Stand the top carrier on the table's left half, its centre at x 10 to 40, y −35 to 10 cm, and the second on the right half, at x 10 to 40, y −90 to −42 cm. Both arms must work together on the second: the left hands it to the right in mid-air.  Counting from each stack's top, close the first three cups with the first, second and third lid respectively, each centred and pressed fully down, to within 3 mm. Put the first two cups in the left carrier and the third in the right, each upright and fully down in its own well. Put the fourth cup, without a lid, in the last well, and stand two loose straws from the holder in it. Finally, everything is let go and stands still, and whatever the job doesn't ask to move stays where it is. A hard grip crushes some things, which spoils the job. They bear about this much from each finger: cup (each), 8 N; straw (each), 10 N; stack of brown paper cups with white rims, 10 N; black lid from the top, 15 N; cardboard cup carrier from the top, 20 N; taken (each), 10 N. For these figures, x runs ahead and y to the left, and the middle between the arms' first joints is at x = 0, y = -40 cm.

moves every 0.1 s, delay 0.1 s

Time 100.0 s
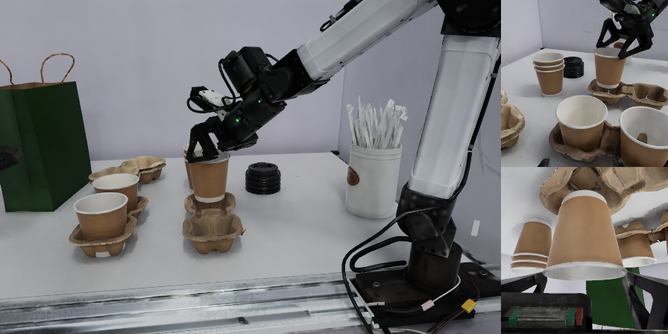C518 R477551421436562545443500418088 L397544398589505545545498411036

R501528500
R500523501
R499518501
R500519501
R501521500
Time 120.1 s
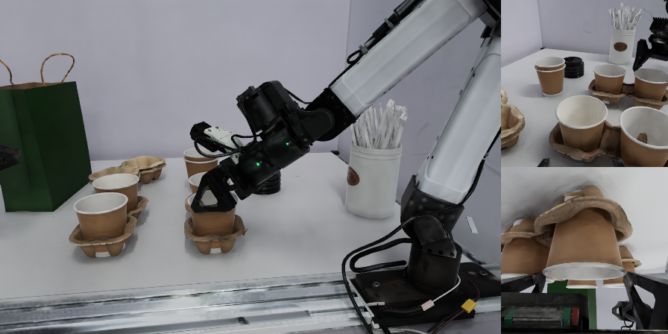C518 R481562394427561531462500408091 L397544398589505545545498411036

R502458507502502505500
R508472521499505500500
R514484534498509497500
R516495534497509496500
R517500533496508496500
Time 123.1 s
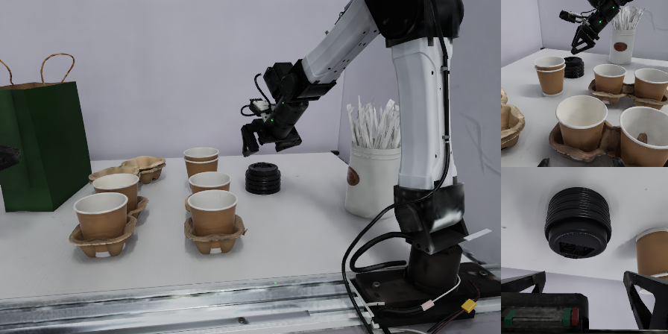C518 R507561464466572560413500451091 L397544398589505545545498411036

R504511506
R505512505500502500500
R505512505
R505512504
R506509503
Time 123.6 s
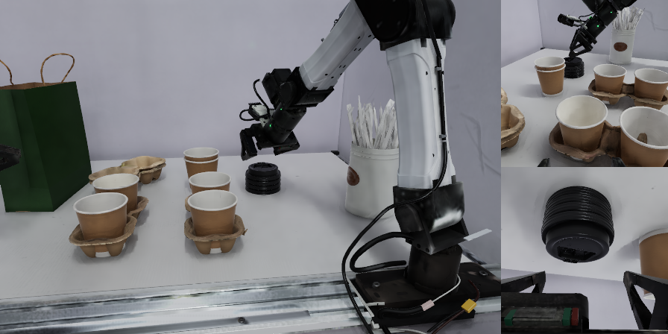C518 R506564466465571561413500451091 L397544398589505545545498411036

R506507502
R506504502
R506504502
R506504501
R506504501
R506504501
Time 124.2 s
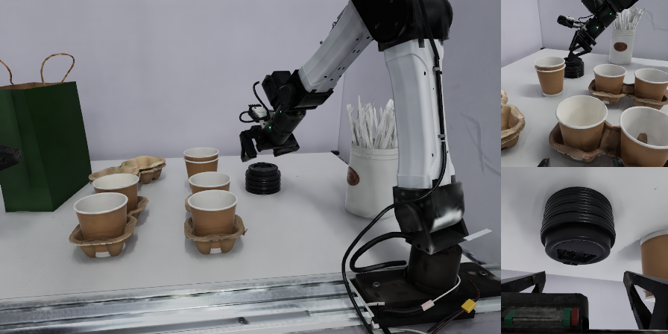C518 R506565466465571561413500451091 L397544398589505545545498411036

R505504500
R503503500
hold
hold
hold
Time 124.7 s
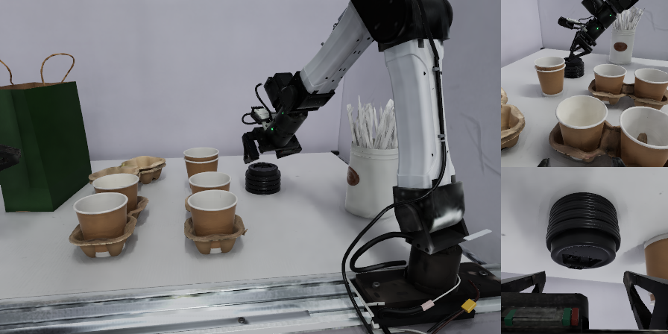C518 R507566466467572561412500452091 L397544398589505545545498411036

hold
R500504500
R500508500
R501510500
R501511500
R500508501
R499507501
R499507501
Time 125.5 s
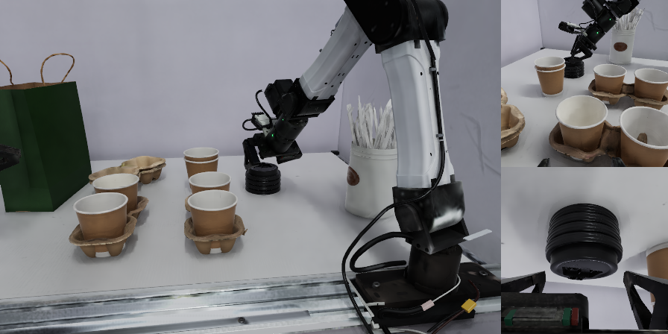C518 R508570466467572561412500452091 L397544398589505545545498411036

R499506500
R499503501
hold
hold
hold
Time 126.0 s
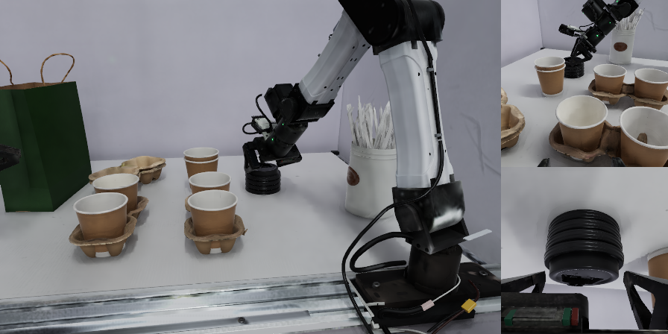C518 R508572466467572561412500452091 L397544398589505545545498411036

hold
hold
R500500500500500500482
R500500500500500500482
R500500499500500500487
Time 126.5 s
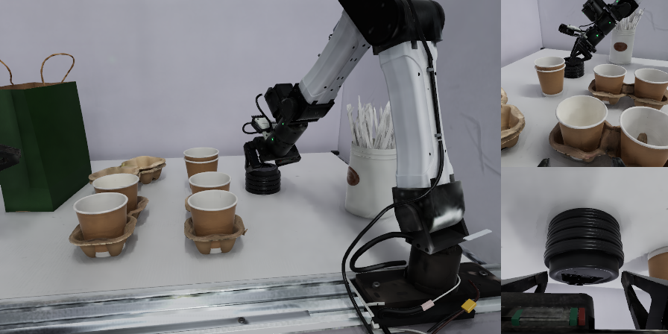C518 R508572466467572561412500452081 L397544398589505545545498411036

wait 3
R500501499499500499507
R500500499
hold
hold
R500493501501500500500
R500485501503500501500
R499470502504500502500
R499456503506500503500
R499453503506500503500
R497441505507500504500
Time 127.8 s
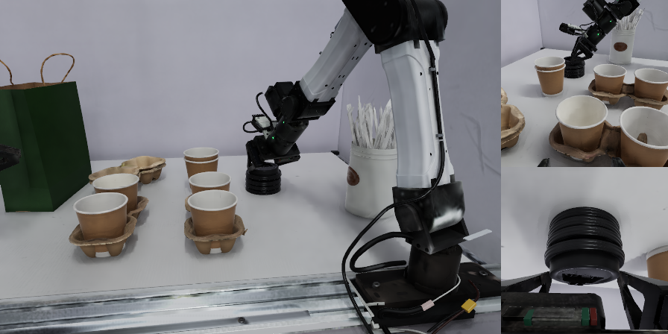C518 R508570466467572561412500452077 L397544398589505545545498411036

R495437505506500503500
R496436503504500502500
R488440495503497501500
R482446487502495501500
R480459483501495500500
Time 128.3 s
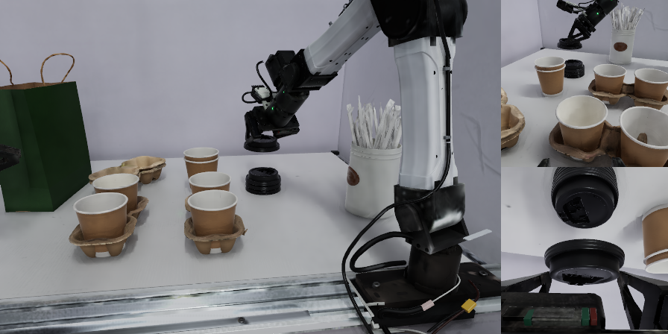C518 R506552468465568565412500452077 L397544398589505545545498411036

R470471476500492500500
R465478473501491500500
R461481471501490501500
R468479478502492502500
R468477480503493503500
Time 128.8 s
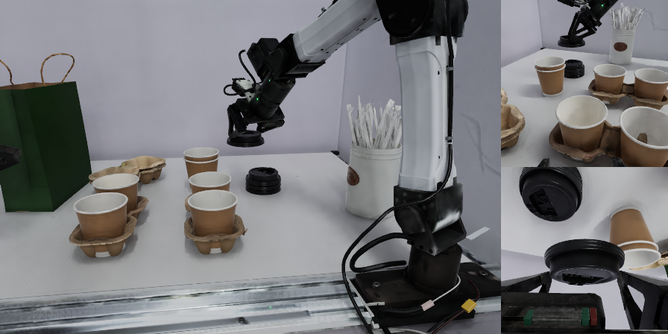C518 R495549459460571558418501442077 L397544398589505545545498411036

R467477481503493503500
R460478477503492503500
R465479480503493503500
R465482481503493503500
R466487481502493502500
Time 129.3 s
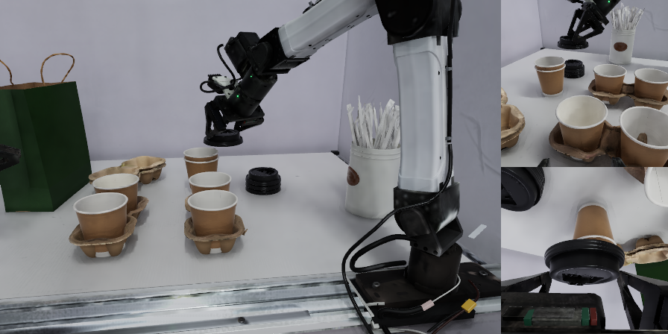C518 R483546450453570554425501434077 L397544398589505545545498411036

R461489478501491501500
R465491481501492501500
R465492480500492501500
R465493479500492501500
R459492476500491501500
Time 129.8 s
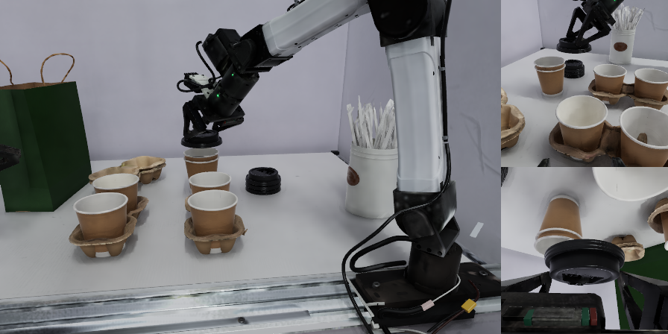C518 R471545443448570549432501426077 L397544398589505545545498411036

R464492479500492501500
R465493478500492501500
R465493478500492501500
R460492475500491501500
R465492478500492501500
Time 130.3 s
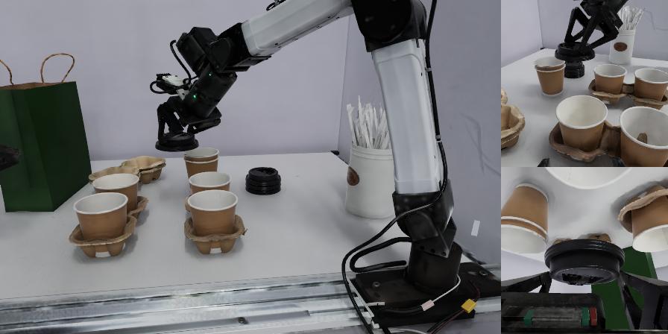C518 R458545435443570542441501419077 L397544398589505545545498411036

R465493477500492501500
R465493477500492501500
R460493474500491501500
R465493476500492501500
R466498475500491500500
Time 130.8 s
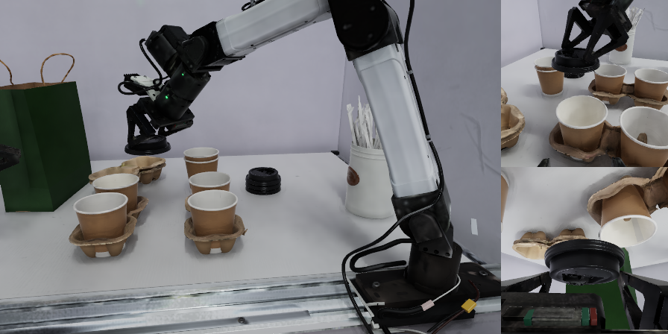C518 R444544426439570536450501414077 L397544398589505545545498411036

R469502477500491500500
R467503478500491501500
R475510481500492501500
R482511486500494501500
R488510491500496502500
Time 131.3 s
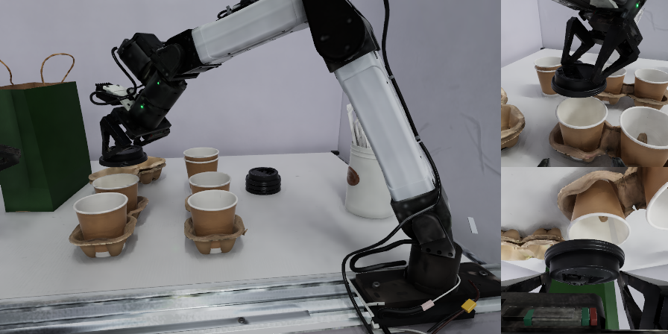C518 R435549420438572531456501410077 L397544398589505545545498411036

R489508494501496503500
R490509493501496503500
R491511492501496502500
R491510492501496502500
R491509492501496502500
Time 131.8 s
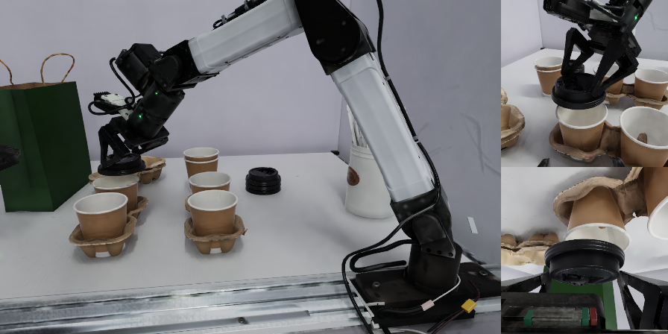C518 R434553420438572531456501410077 L397544398589505545545498411036

R490508492501496502500
R491506492501496502500
R491504492501496502500
R493502492500496502500
R493500492500496502500
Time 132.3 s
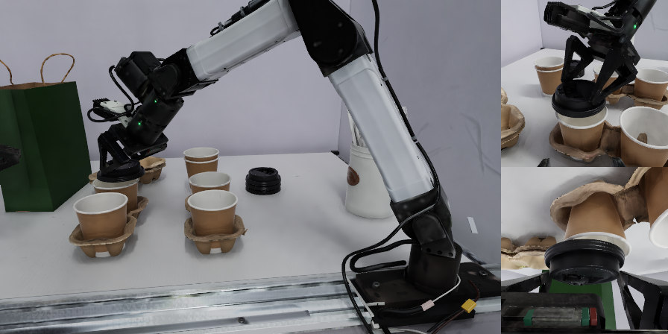C518 R433556419438572531457501410077 L397544398589505545545498411036

R493500492500496502500
R493501492500496502500
R494501493500497502500
R496501494
R498500497
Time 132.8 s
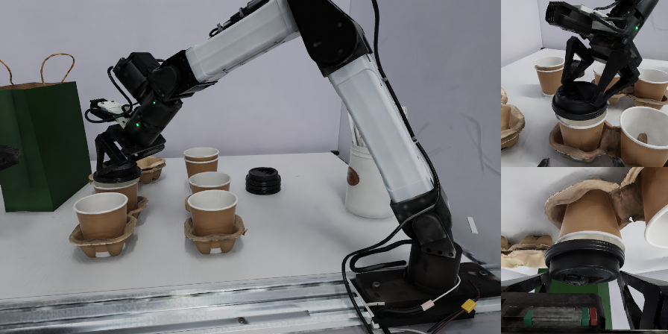C518 R432556418436571529459500409077 L397544398589505545545498411036

hold
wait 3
R500501500
R499503499
R499505499500500499500
R499508499
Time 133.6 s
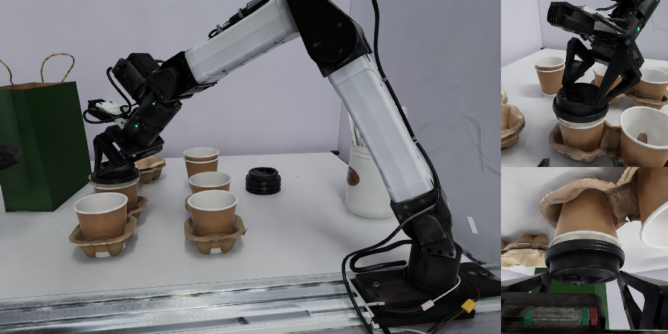C518 R431556417435570529460500408077 L397544398589505545545498411036

R500511499499500497500
R500511499
R500510499
R501509499500500497500
R502510499500501497500
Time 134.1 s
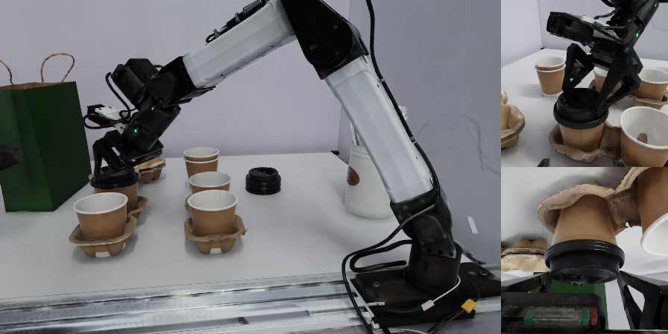C518 R431558417435571528460500408077 L397544398589505545545498411036

R502511499499501497500
R502511499499501497500
R502511499499501497500
R503511499499501497500
R503510499499501497500
R503511499499501497500
R503510499499501497500
R503510498499500497500
R503508498499500497500
R504505498
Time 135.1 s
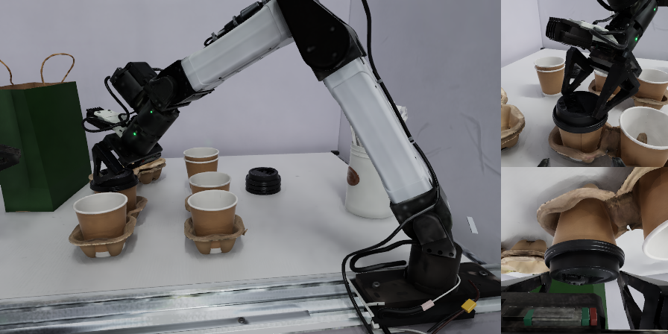C518 R430560417436571528460500408077 L397544398589505545545498411036

R504505498
R504505498
R504505498
R503504498
R504504498
R503504498
R503504498
R503504498
R503504498
R503504498
R503503499
R502503499
R502503499
R502503499
R502503499
R502503499
R502502499
R502502499
R502502499
R502502499
R502502499
R502500499499500499514
R502497499500500500508
R501490500500500502505
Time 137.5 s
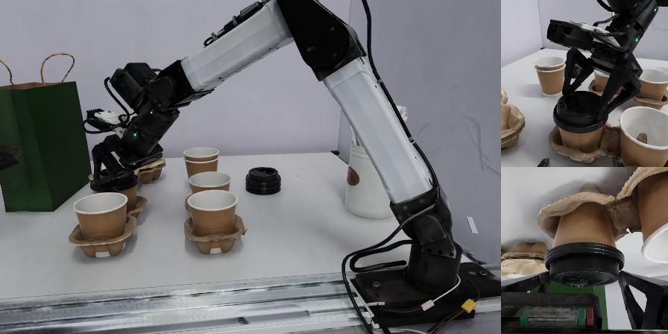C518 R431561417437573527460500408084 L397544398589505545545498411036

R498480502502500505500
R498475502502500505500
R498471502502500506500
R498468502502500507500
R498467502503500507500
R498464502503500508500
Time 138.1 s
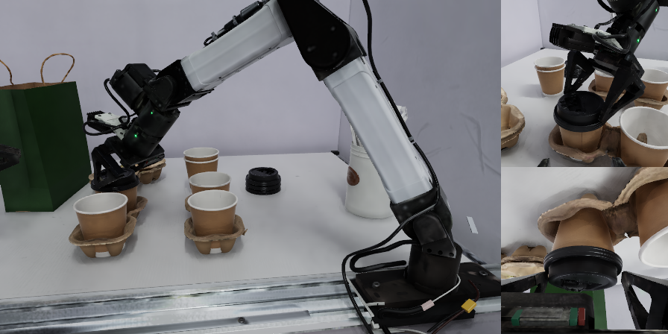C518 R432561416438574527460500408086 L397544398589505545545498411036

R497462503503500509500
R496459503504500510500
R495456504504500510500
R494457505504500511500
R492457505504500511500
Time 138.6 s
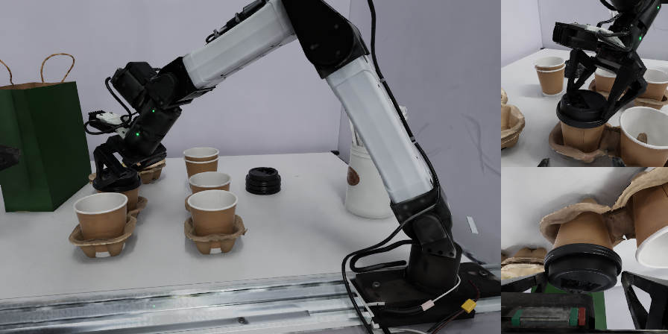C518 R434561415439575526460500408086 L397544398589505545545498411036

R491457505505500512500
R491457506505501512500
R491457506505501512500
R491457506505500512500
R490459506505500512500
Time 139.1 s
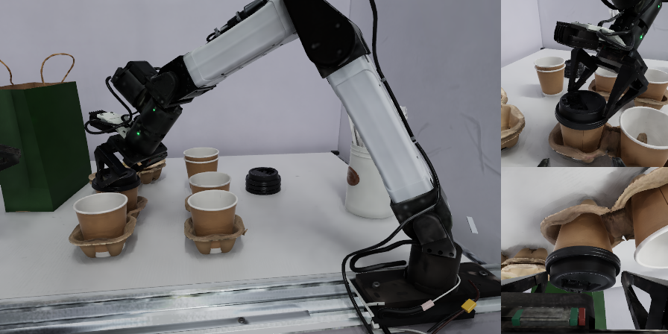C518 R434560415439575526461500408086 L397544398589505545545498411036

R490464506504500511500
R491475506503500508500
R492488505502500505500
R495496504
R496498504
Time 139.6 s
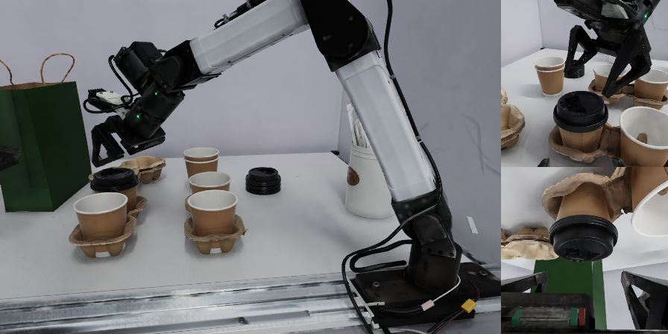C518 R432551416433569529460500408086 L397544398589505545545498411036

R497499503
R498500503
R499502503
R500504502
R501506501
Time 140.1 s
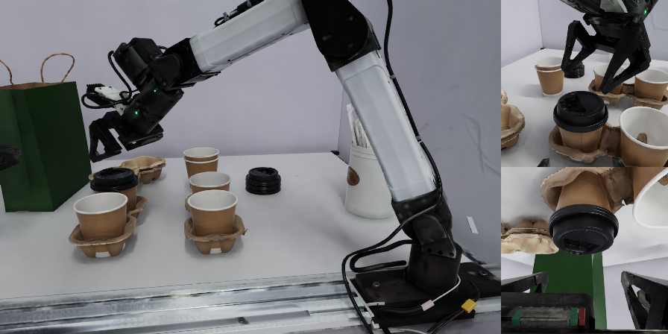C518 R431548416432567530460500408086 L397544398589505545545498411036

R500506500
R501507500
R501507500
R501507500
R501506500
R501504500
R501502500
hold
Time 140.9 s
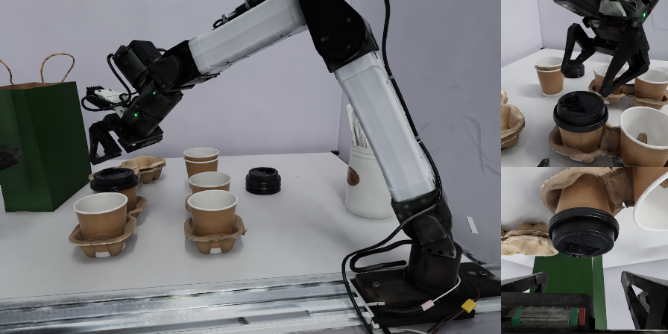C518 R431550416432567529460500408086 L397544398589505545545498411036

hold
R506502503500502500506
R511503506500503499506
R524505513499506499505
R535505519499508499500
R536500520500509501500
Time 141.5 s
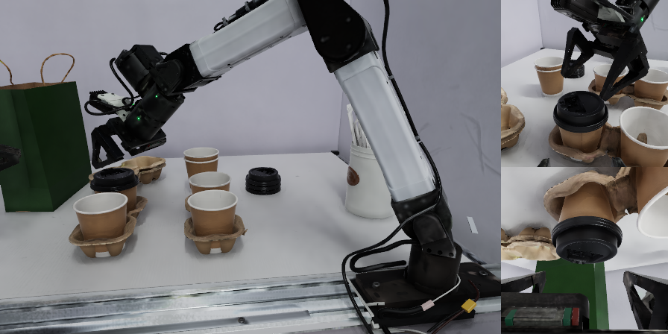C518 R434554418435570530459500409091 L397544398589505545545498411036

R536488522501510503500
R533480522502510506500
R538484524502511505500
R540488524502512504500
R541491525501512503500
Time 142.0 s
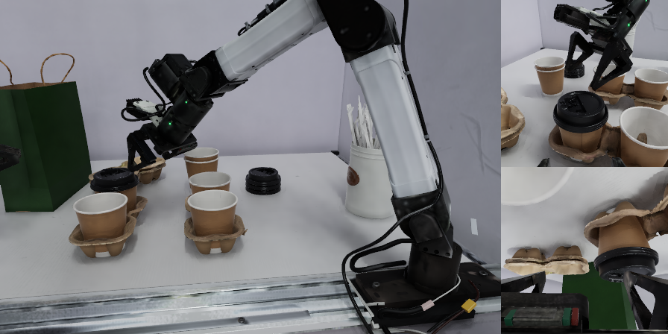C518 R448557426440571535450500414091 L397544398589505545545498411036

R542490527502513503500
R529489518502510503500
R530489517502510503500
R531490518502510503500
R539493521501511503500
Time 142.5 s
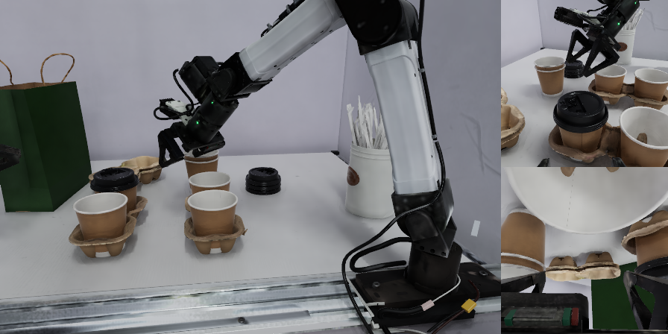C518 R461558435445572542439500420091 L397544398589505545545498411036

R531491517502509503500
R532491519502510503500
R531491517502509503500
R537494519501510503500
R529493514502508503500
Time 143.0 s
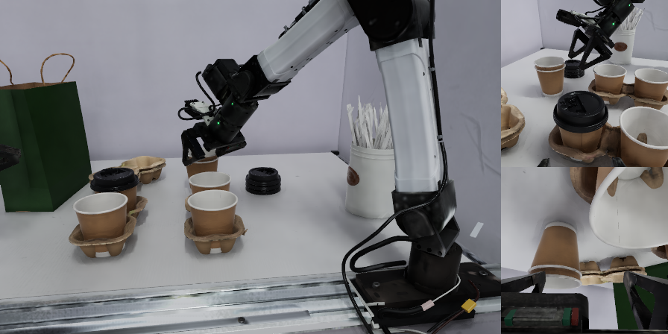C518 R474559443450572548431500427091 L397544398589505545545498411036

R531492517502509503500
R530493516502509503500
R535494518502509502500
R527493513501507502500
R531493515501508502500
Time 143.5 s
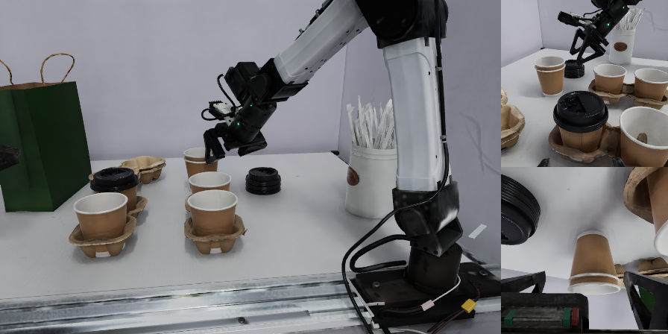C518 R486561451456573553423501436091 L397544398589505545545498411036

R531494515501508502500
R536496516501509502500
R539499519502510502500
R537500520502509502500
R530499516502507502500
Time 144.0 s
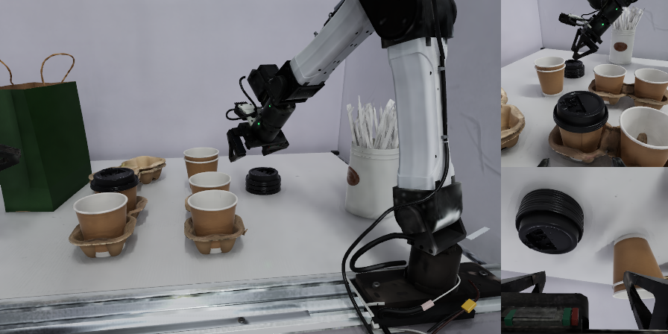C518 R500563459464574558415501447091 L397544398589505545545498411036

R519497511502504502500
R510504507
R504509503
R500514502500499501500
R501518501
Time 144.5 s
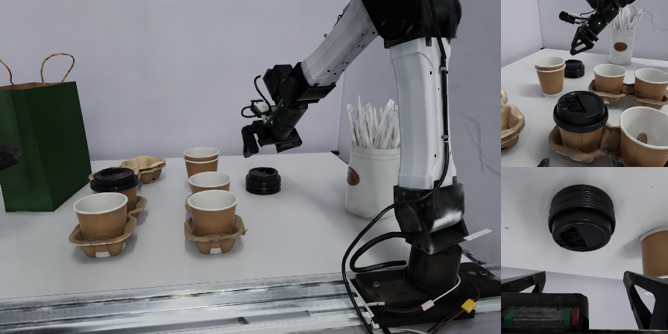C518 R507562465467571562412501453091 L397544398589505545545498411036

R501518500
R502515500499500500500
R502513501
R502513501
R502513500
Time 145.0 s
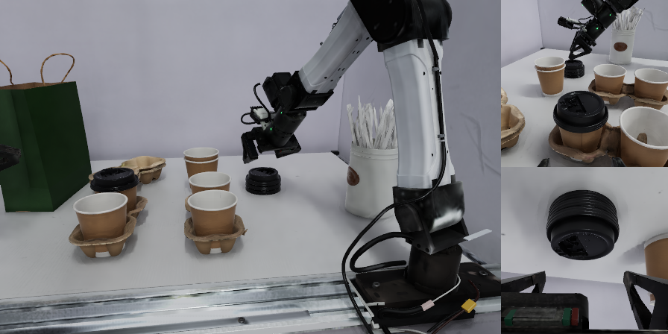C518 R507567467467572561412500453091 L397544398589505545545498411036

R502510498
R501507497
R501506496
R501506496
R501506495
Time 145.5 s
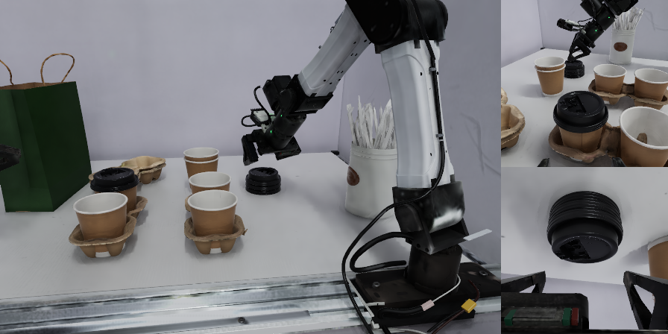C518 R507568467468572562412500453091 L397544398589505545545498411036

R501505496
R500503497
hold
hold
hold
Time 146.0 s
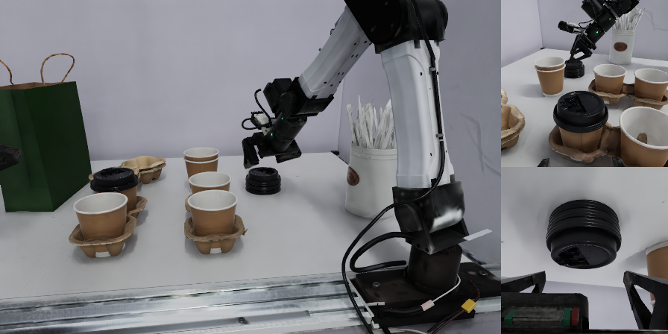C518 R507569466467572561412500452091 L397544398589505545545498411036

R501504500
R501508499
R502510499
R501511499
R501511501
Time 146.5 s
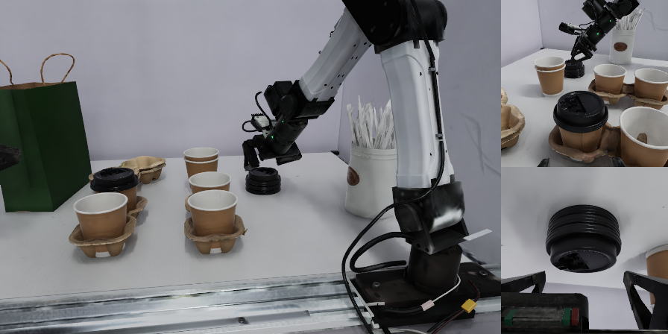C518 R508571466467572561412500452091 L397544398589505545545498411036

R500510501
R500510501
R500508501
R500505501
R500502501
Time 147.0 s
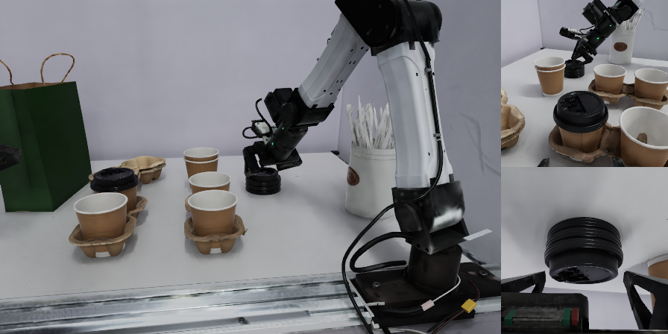C518 R508575466467572561412500452091 L397544398589505545545498411036

hold
hold
hold
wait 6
R500500501500501500482
R500500500500501500482
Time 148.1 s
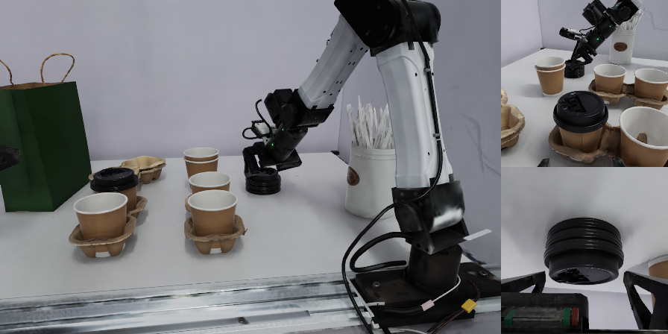C518 R508575466467572561412500452089 L397544398589505545545498411036

R500500500500501500487
hold
hold
hold
R500500500500500500506
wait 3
R500493501502500501500
R499487502503500501500
R499472503505500503500
R498457504507500504500
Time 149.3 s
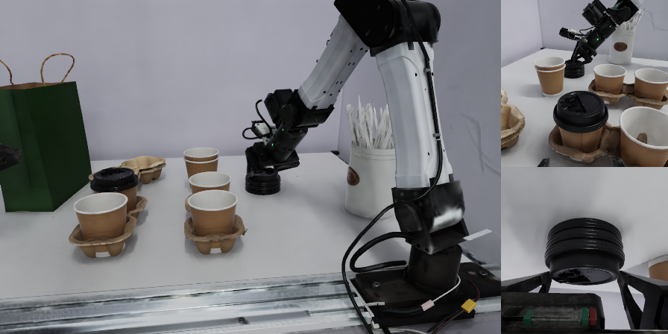C518 R508575466467572561412500452077 L397544398589505545545498411036

R498457504507500503500
R498447503506500503500
R498443503504500502500
R499441503503500501500
R493438496503498501500
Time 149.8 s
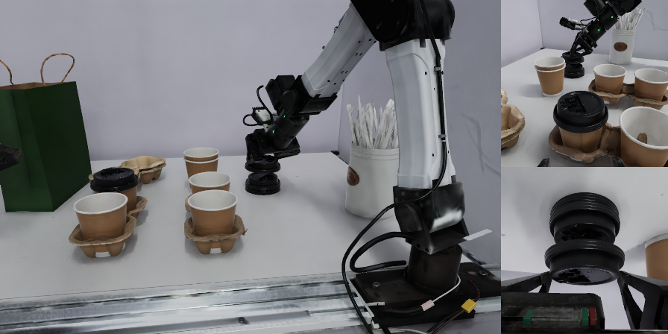C518 R507565466466569564412500452077 L397544398589505545545498411036

R488441488502496501500
R489453485501496500500
R479465476500493500500
R473474469500491500500
R469478464500490500500
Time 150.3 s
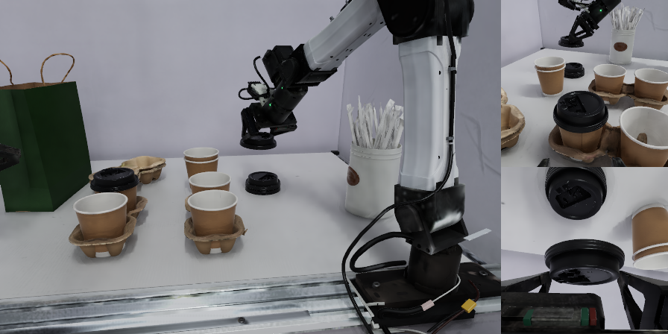C518 R504551464463568563414500449077 L397544398589505545545498411036

R467478463501489500500
R468479463502489501500
R469482462502489500500
R479486472501493500500
R480488471501493500500
